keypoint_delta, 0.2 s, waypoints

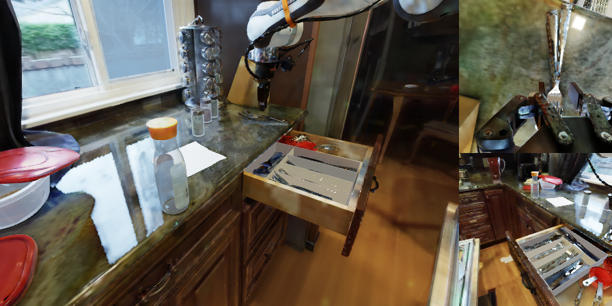R 133 273 890, 2 100 -1, -31 -1 -95, 39. Camera 326, 0 47 88, 100 0 0

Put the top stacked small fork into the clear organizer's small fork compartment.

R498505507497501494500501503
